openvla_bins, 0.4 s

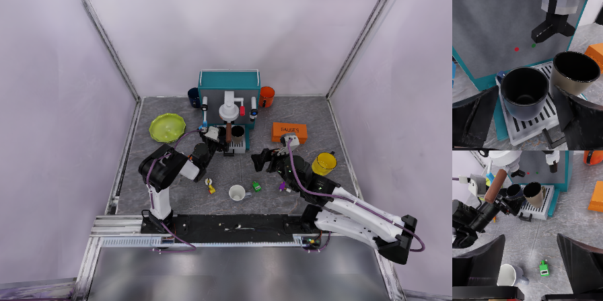R 143 15 811, -42 -62 66, 89 -15 43, 84. L -28 -79 1014, 40 -80 45, 92 34 -21, 84. Camera 951, -1 -50 -87

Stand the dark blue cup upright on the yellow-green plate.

128 128 128 128 128 128 255 129 128 128 128 129 128 135
